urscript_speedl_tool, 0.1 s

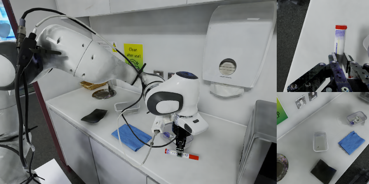R 153 489 449, 2 100 2, 33 -3 94, 17. Camera 574, -2 42 91, 100 4 0

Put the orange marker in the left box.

speedl(in_tool([0.005, -0.001, 0.004, 0.00, 0.03, 0.00]), a=5)
rq_move(255)
